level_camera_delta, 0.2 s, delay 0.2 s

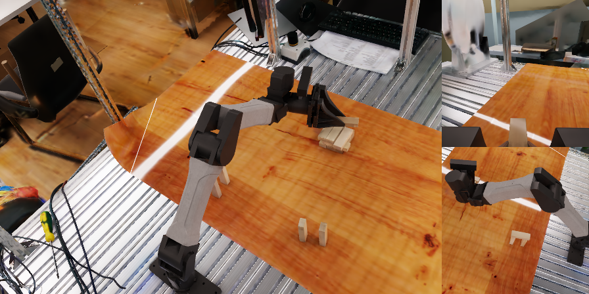R 160 915 845, 95 11 -29, -30 1 -95, 21. Camera 1002, -15 74 65, 98 19 0

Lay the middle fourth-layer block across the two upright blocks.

R470473444500497501493
